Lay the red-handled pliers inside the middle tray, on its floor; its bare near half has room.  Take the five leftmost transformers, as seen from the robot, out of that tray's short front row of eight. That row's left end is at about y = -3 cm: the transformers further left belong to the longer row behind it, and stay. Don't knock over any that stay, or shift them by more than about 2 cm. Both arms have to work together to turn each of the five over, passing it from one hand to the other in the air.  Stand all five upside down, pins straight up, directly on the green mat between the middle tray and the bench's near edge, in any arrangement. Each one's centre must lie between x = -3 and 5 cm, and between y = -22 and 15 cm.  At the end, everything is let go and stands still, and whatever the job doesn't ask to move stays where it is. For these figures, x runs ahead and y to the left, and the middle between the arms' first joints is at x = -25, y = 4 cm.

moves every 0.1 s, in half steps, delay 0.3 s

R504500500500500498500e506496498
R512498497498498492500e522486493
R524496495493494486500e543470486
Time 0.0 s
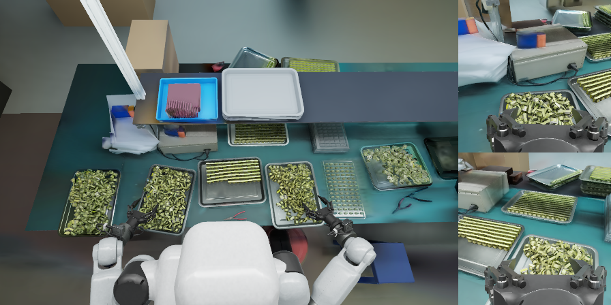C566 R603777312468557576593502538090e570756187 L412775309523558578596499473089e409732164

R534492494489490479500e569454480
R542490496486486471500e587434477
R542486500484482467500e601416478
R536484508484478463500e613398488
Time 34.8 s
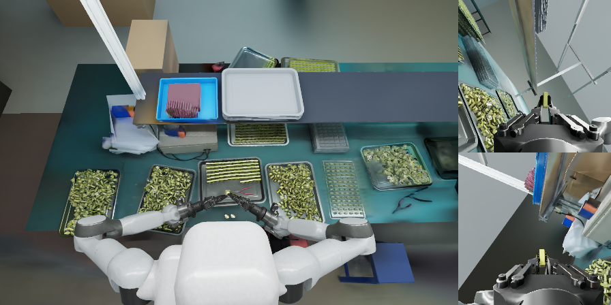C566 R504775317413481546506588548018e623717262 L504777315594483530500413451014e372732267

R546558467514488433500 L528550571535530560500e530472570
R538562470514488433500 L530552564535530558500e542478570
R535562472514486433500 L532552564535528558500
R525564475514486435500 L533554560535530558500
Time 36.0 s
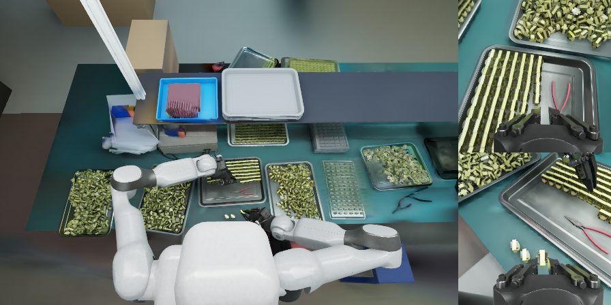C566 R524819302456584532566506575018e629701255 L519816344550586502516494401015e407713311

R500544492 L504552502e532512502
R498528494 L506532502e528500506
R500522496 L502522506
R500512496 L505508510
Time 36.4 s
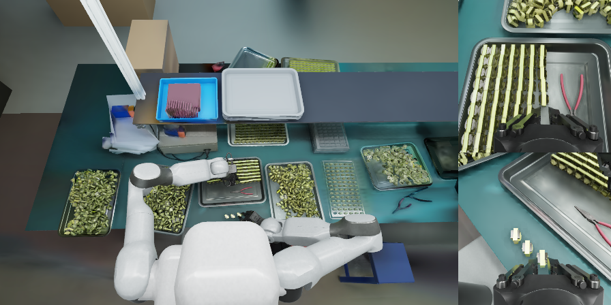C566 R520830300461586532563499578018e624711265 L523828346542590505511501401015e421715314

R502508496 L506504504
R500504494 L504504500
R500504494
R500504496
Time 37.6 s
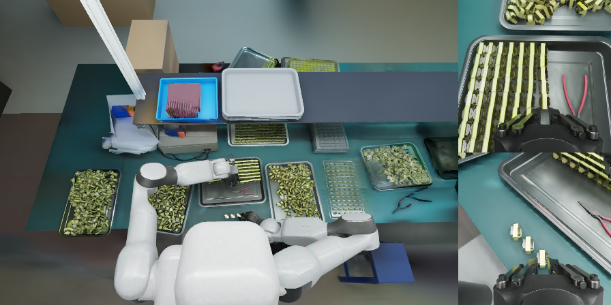C566 R520833299461587532563500578018e623713266 L525831347542591505511501401015e426715315

R500500500
R500500500
hold
hold
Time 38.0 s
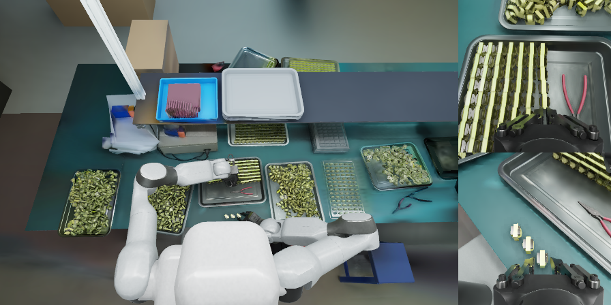C566 R520833299461587532563500578028e623713266 L525831347542591505511501401007e426715315

R502486498 L496496500
R502470498 L492492498
R502444502495506522500 L490472499
R502430506492510542500 L490454499
R523426517493516548500 L487432489489488477500
R525426519493518550500 L483420477475478453500e386490470
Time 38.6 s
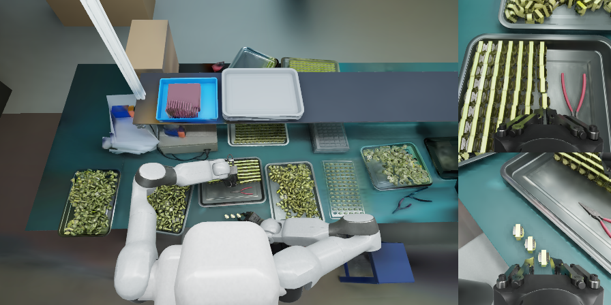C566 R519829298458586530562503578028e625710264 L523831346542591505511500401006e423715315

R525428523491518551500 L464424470467472444500e367508447
R523430523491516551500 L470424456467472442500
R517432525491516551500 L469428448467470442500
R513434523489514551500 L469428442467472442500
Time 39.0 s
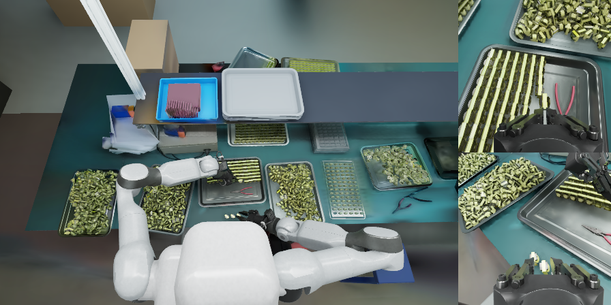C566 R517813299431566529562533571028e631698251 L520817344560580501521486403006e408712310

R505434526491514553500 L467430442467472442500
R500436528491514553500 L465432444467470440500e426552396
R489440527489512555500 L467436442465470440500e440554393
R482440529489512555500 L467436440465470442500
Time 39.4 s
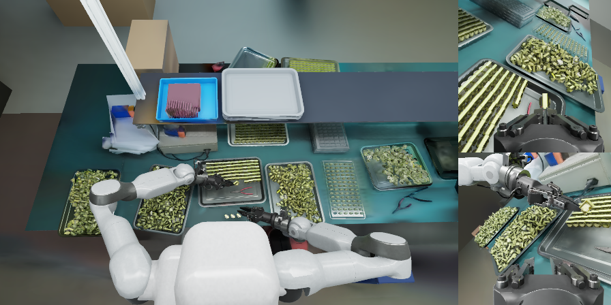C566 R518796303413536534549561562028e631696247 L514801335588548502527453416006e385718294

R472450532489512553500 L469434442467472442500
R464452532489510553500 L471434440467472442500
R459468526492508544500 L485444451471476450500
R457480522494508536500 L500450460476480457500e503546442
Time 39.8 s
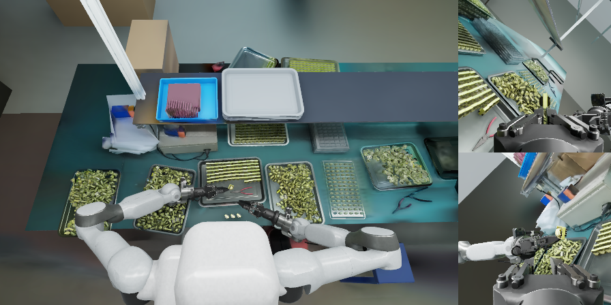C566 R516782310409503541526581553028e629703253 L507787324598508516517425436006e374727275

R473494512495504520500 L507470482487488475500e506532464
R486500501498500506500 L506490492495496490500
L500496502
hold
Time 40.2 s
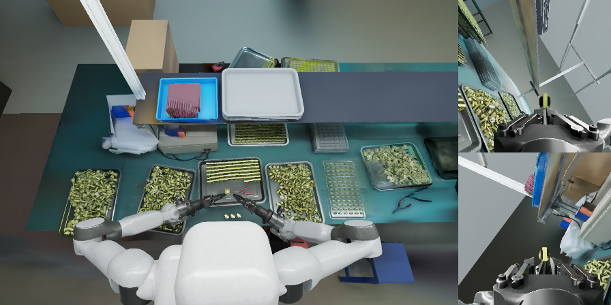C566 R510775316414480547506588548028e625715260 L504777317593482532500413451006e371734263

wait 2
R486496509
R473494518
R467488516
R473488514
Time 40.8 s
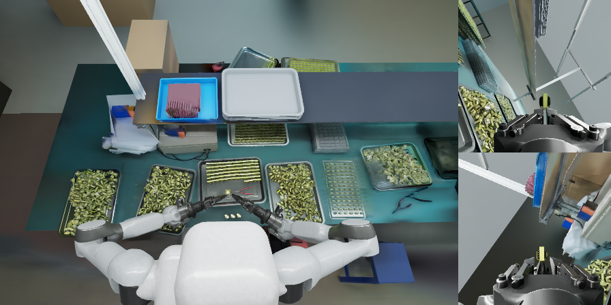C566 R508776316415479548504588547028e623717261 L504775315592479534497412453007e372736262

R482490507
R490492505
R494494500500500502483
R496496500500500502483
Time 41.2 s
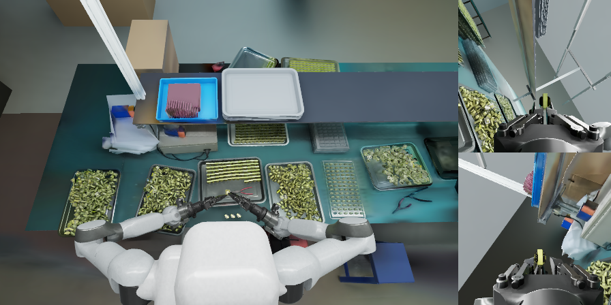C566 R504775319415479548504588547028e622718263 L504775315592479534497412453007e372736262

R498496500500500500487
R500500500500500500494
R500498500500500500494
R500498500500500500494
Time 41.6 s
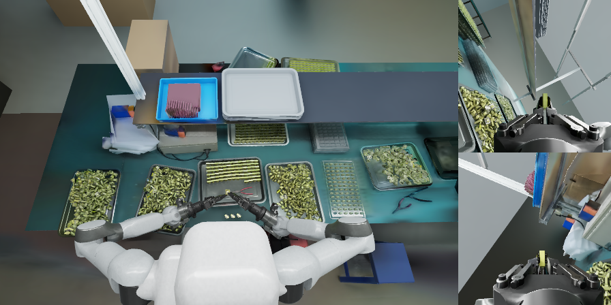C566 R503774319415478548504588547018e622719264 L504776316592479534497412453007e372736262

R500500500500500500504 L500498500500500500509
L500498500500500500509
R514506491502498492500 L493514510507506512507
R527512484503496486500 L485532523511510523500
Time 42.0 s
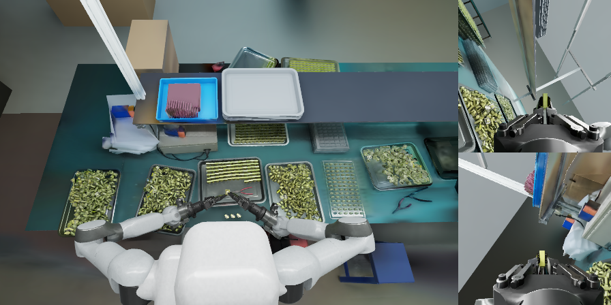C566 R503774319415478548504588547018e622718263 L504776316592479534497412453007e372735262

R547530475506492464500e536438454 L499546550522518543500
R554542463511488445500e543412438 L518558567531524558500
R568550470514490435500 L532546574537530560500
R566556470514488431500 L540546568535530560500e536478578
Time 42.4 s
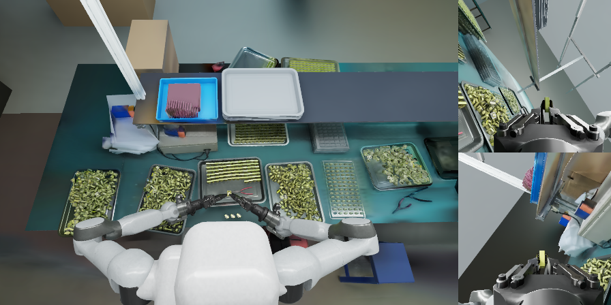C566 R505775318413482546508587548018e623716262 L504777316594484529500413450015e371734263

R560560471514486431500 L540552566535530560500e546482580
R555560475514488433500 L540550564535530558500
R547566477514488433500 L539556562535530560500
R537566478514486433500 L539560558535530562500
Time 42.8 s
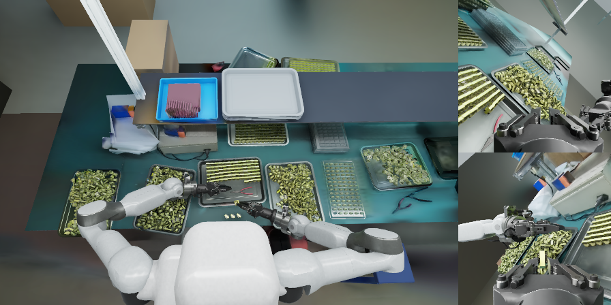C566 R516790308410525535542570558018e631698249 L511792329596528507524436427015e377727280

R527570482514484433500 L537564550535530560500
R519572483514484435500 L535568548535530560500
R505574486515484437500 L530576540535528562500
R495578482511482439500 L530576536535530560500
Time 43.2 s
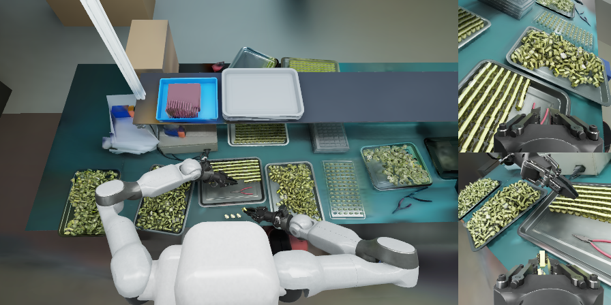C566 R525804303426560531561541568018e632691242 L518803338579561499527464411015e390722297

R479568481504486468500 L523570525520518535500
R469558488500492496500 L517564521507504512500e569502514
R494554492 L499562518e538508504
R502542496 L500552508
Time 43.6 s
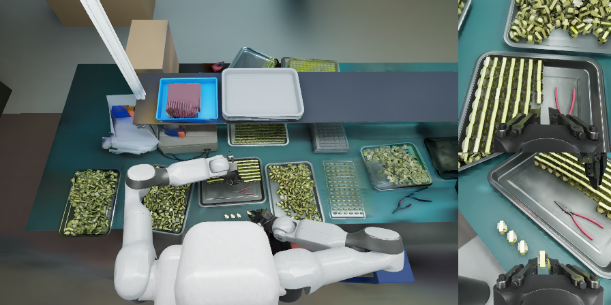C566 R531822301461586532564500577018e630700252 L527819345545589504512499401015e418716313

R500528496 L500534506
R502520498 L500522504
R502512498 L506510506
R502506498 L506506504e516490505
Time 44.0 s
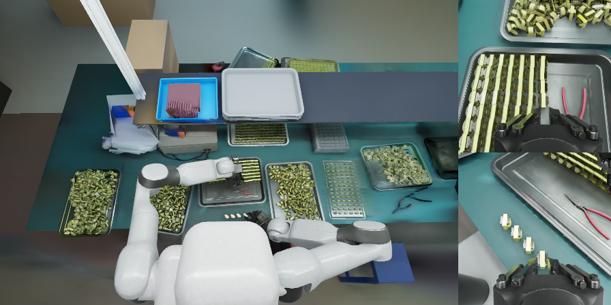C566 R529831300461587531563500578018e627706258 L530829347542590505512500401015e428717315

R500504498 L502504502e510488505
R500504498 L494500508
L494500508
L496500506
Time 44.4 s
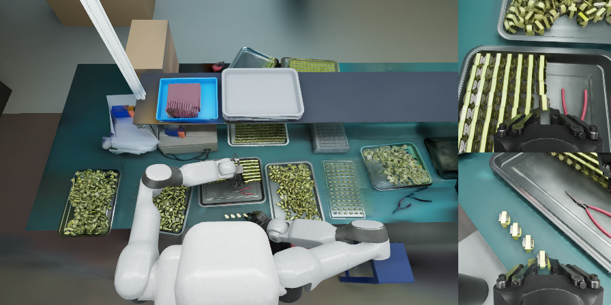C566 R529833300461587531563500578018e627707259 L531831347542591505512500401015e430718315

L496500506
L498500504
hold
hold
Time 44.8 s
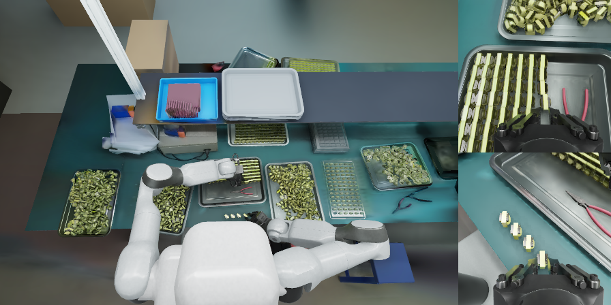C566 R529833299461587531563500578018e627708259 L531831347542591505512500401015e431717315

hold
R500500500500500500514 L500500500500500500491
R500500500500500500512 L500500500500500500491
R500500500500500500509 L500498500500500500494
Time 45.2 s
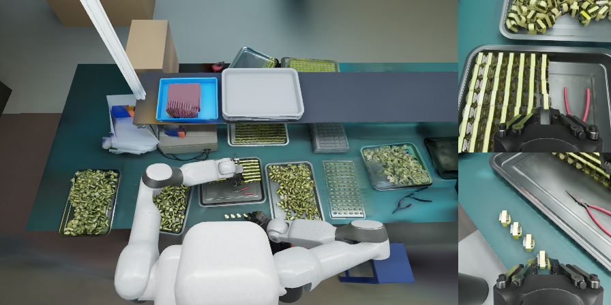C566 R529833299461587531563500578018e627708259 L531831348542591506512501401015e431717315

hold
hold
hold
hold
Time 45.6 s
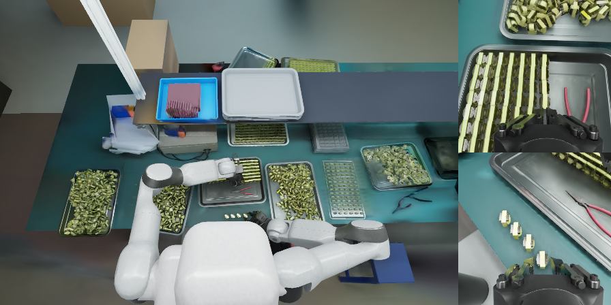C566 R529833299461587531563500578029e627707259 L531831348542591506512501401007e431717315

R502484498 L498496498
R502466498 L494492498
R500442502497506520500 L490474499
R498430506494510540500 L490456497
R513426513493514548500 L487434487489488477500
R517422517491516551500 L483422475475478453500e380494475
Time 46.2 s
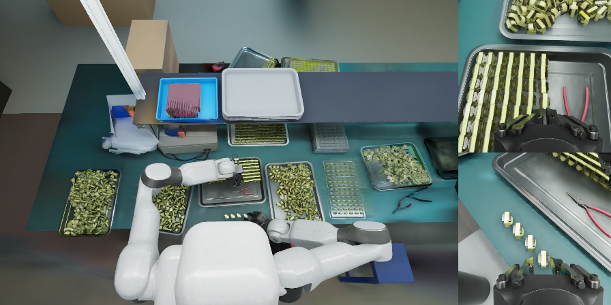C566 R528829298458586530562503578029e628705256 L530830347541591506512501401007e428716315

R515422521491518553500 L460424466469472444500e355510450
R509424524491516553500 L463424450467472442500
R501430522489514553500 L461428440465472440500
R493430524489514553500 L459432440467472440500
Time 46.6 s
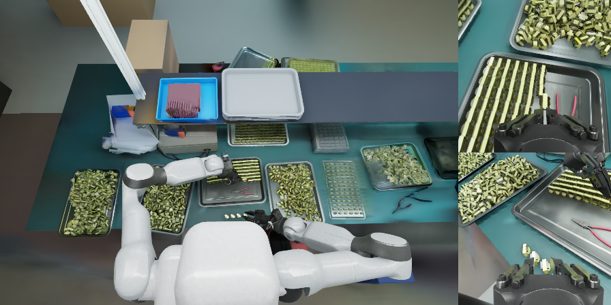C566 R525812299431566530562532572029e632694246 L526816345560580502522486403007e412714311

R485432525489514553500 L457434440467470440500
R477434523489514555500 L457436438465470440500e418550390
R467438526489512557500 L456436436465472440500e434550389
R461442526489510557500 L457438438467472442500
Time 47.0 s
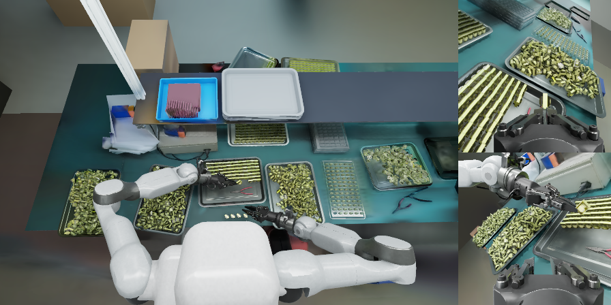C566 R523796304413537534550560562029e632693244 L517801336588547503528453416006e387720295

R453450529489510555500 L459438438467472442500
R450456529489510553500 L461438438467472442500
R449468525492508544500 L477448447471476450500
R453480521494506536500 L494454460476480459500e501540438
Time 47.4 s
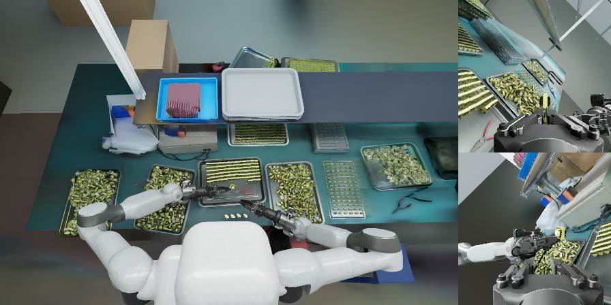C566 R519783310409506541530579554029e630701251 L509788326598513514519428433006e375728277

R470492510495502520500 L501472478487490477500e502528462
R486498501498500506500 L501490490496496492500
hold
hold
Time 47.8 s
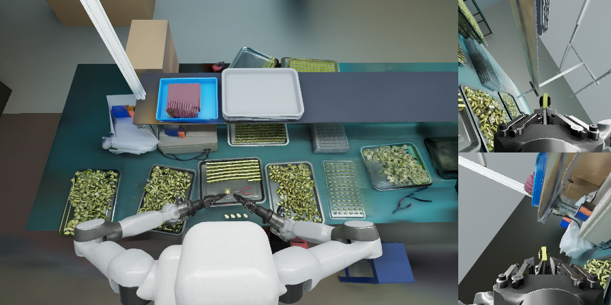C566 R510775316414480547505588547029e625715260 L504776316593481533499412453006e372735262

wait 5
R486494509
R471490516
R467486516
R471486514
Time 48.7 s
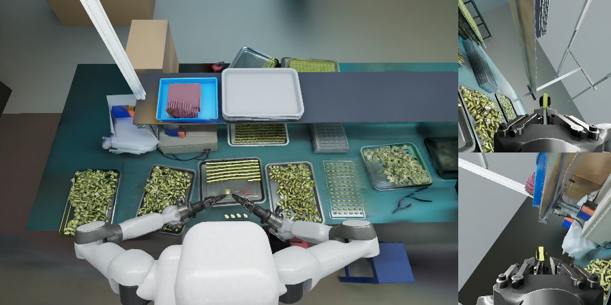C566 R508775316415479548504588547029e624717261 L504775316592480534498412453006e372736260

R480492509
R488492503
R494496500502500502483
R496496500502500502483
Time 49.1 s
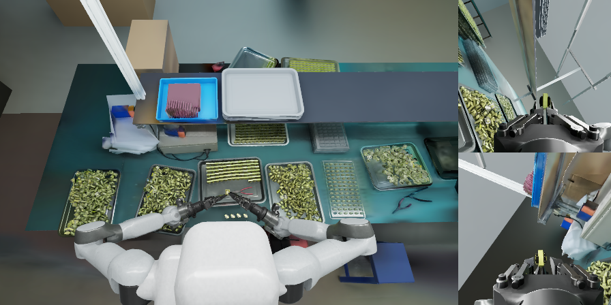C566 R504774319415479548505588546029e623718262 L504775316592480534498412453006e372736260

R496500500500498500487
R498500500500498500494
R498500500500500500494
R500500498500500500494
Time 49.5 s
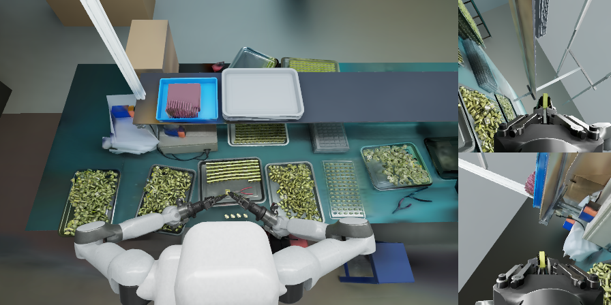C566 R503773319415478548504588547018e622718263 L504775315592479534497412453006e372736260

R500500498500500500504 L500500500500500500509
L500500500500500500509
R514506491502498494500 L484504493500500500507
R529512482501496486500 L465508488
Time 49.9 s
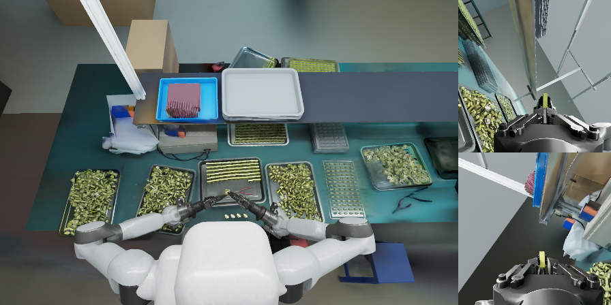C566 R503773319415478548504588547018e622718263 L504775316592479534498412453007e372736260

R553530475506494464500e536436454 L437514489
R567540472511490445500e543410438 L421514490
R581548476512490435500 L410514499
R583550475514488431500 L408512505
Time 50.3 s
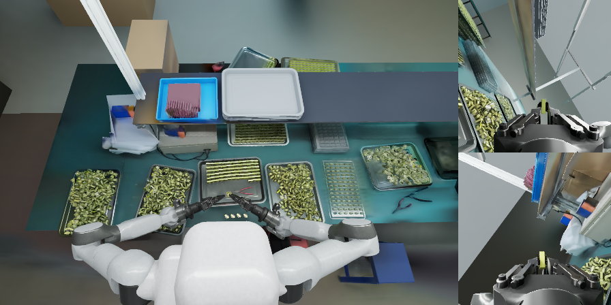C566 R505776316412485544509587548018e624714260 L500776314592479534497412453014e370734259

R579556474516488429500 L422508510e480482469
R575560478516488431500 L437506513e486488473
R567564480516486431500 L464502508
R559568483516486431500 L484502505
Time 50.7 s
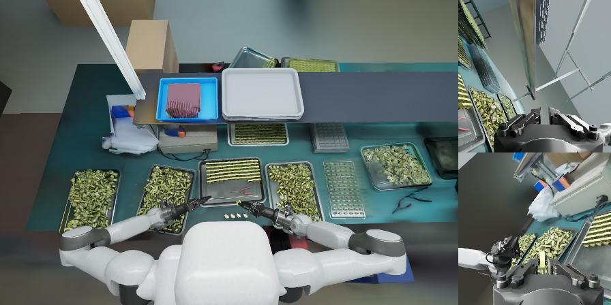C566 R519789308409524535541570558018e631697248 L483777314592479534497412453014e365728254

R547570483514486433500
R537574482514486433500
R521578487515484437500
R505582484511484441500
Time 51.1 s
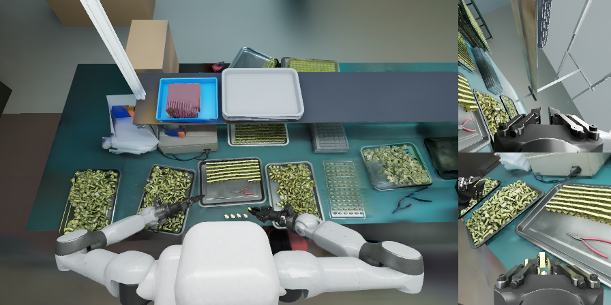C566 R532806302429564530562536569018e633689239 L477778315592480534498412453014e363727251

R489574485504490468500
R475560487500494496500
R496552494
R504542498
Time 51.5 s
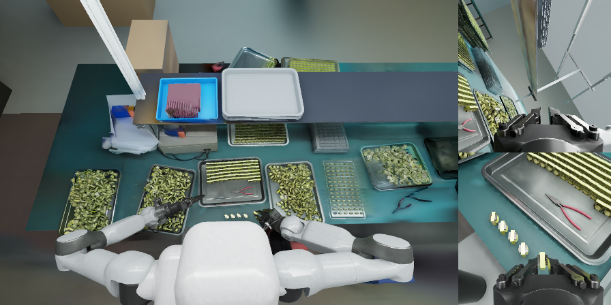C566 R541821301461586532565501576018e632694245 L477778315592480534498412453014e363727251

R500526498
R500520498
R500510500
R502504500
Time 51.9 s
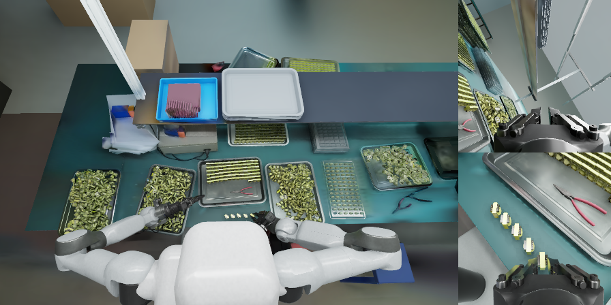C566 R538830300461587531563500578018e630701252 L476778315592479534498412453014e363727251

hold
hold
R502502502502500500514
R502500502502500500512
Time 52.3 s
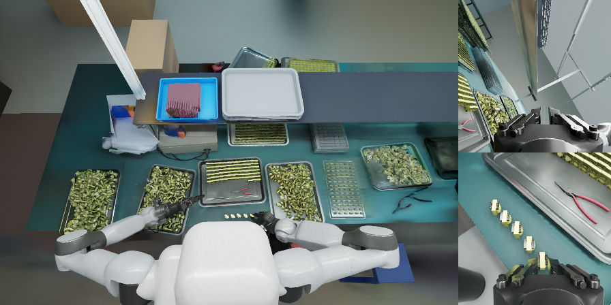C566 R538833299461587531563500578018e630702253 L476778315592479534498412453014e363727251

R504500498500500498509
hold
R500480500
R500464502
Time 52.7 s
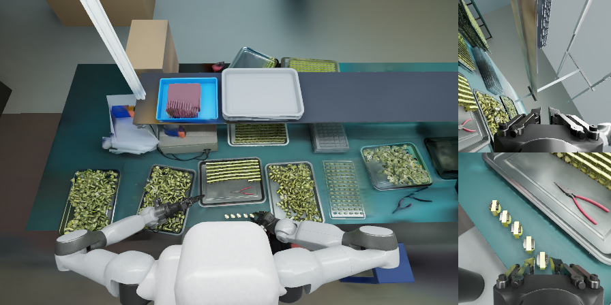C566 R538833300461586532563500578027e630702253 L476778315592479534498412453014e363727251

R502436502
R506418500
R514404497
R520400495
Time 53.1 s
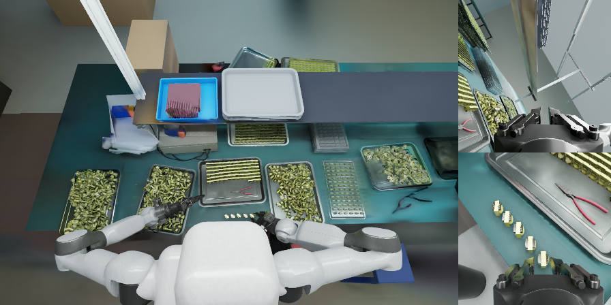C566 R538829298462587531562500578028e630699250 L476778315592479534498412453014e363727251

R522412497
R522426497
R514458501
R508482506
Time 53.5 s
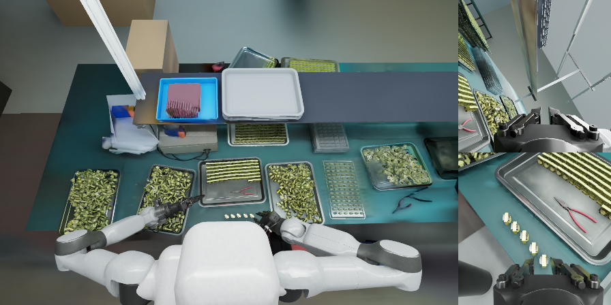C566 R540812296461587530562501578028e633688239 L476778315592479534498412453014e363727251

R502494504
R500496504
R498496504
R498496504
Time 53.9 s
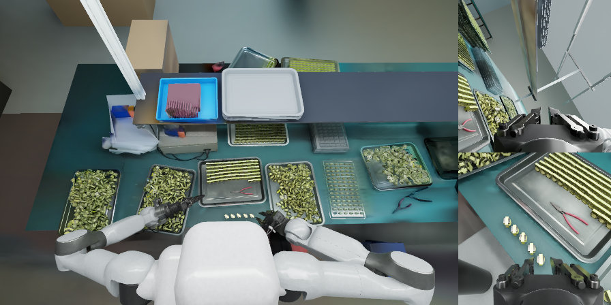C566 R543805295462587531563500578028e632682231 L476778315592479534498412453014e363727251

hold
hold
hold
hold
hold
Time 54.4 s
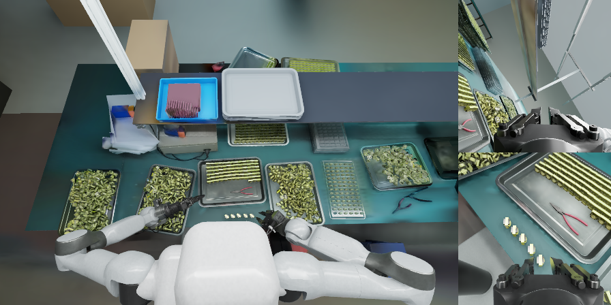C566 R542804296461587531563500578028e632682231 L476778315592479534498412453014e363727251

hold
hold
hold
hold
